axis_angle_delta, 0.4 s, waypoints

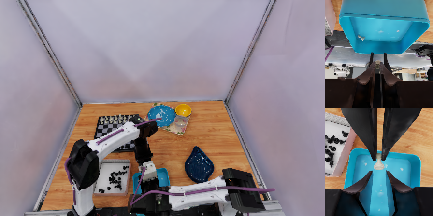R 130 30 120, 83 22 -52, 26 -97 1, 24. L 170 41 144, -33 -9 -94, 23 -97 1, 7. Camera -108 -16 886, 67 -4 -74, -4 -100 1

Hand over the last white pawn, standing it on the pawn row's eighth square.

right position: -4.3 1.1 -0.3; rotation: -0.12 0.55 0.83 26.1; gripper: 2.4
left position: 13.6 4.6 0.6; rotation: 0.13 -0.93 -0.33 15.6; gripper: 0.0
